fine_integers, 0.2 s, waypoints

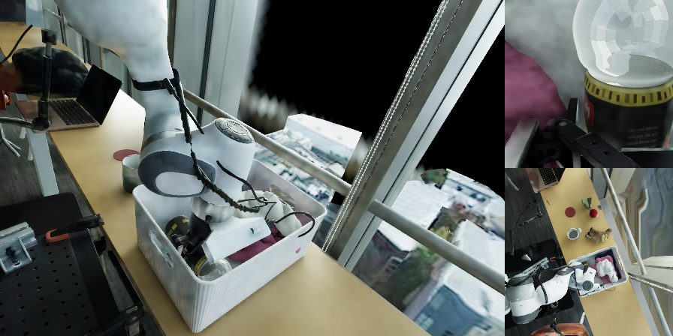R 514 -47 27, -2 13 -99, -100 -6 1, 82. Camera 286 -382 512, 62 62 -48, 77 -60 21
51353,-4700,2718,-22228,20980,1527,8196

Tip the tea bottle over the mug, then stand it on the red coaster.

51489,-4637,2848,-22257,20896,1426,8205
